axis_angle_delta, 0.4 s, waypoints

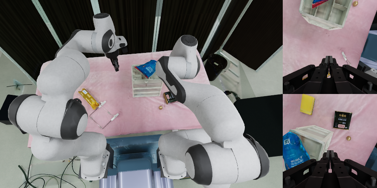R 390 -207 331, 14 9 -99, -92 -35 -17, 1. L 439 99 336, -14 -9 -99, -92 -35 16, 1. Camera -161 -29 1145, 47 -2 -88, -2 -100 1

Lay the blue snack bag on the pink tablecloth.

right position: 5.5 3.7 -2.0; rotation: 0.15 -0.39 0.91 19.2; gripper: 0.0
left position: 9.5 -12.0 -2.1; rotation: -0.16 0.40 0.90 19.6; gripper: 0.0
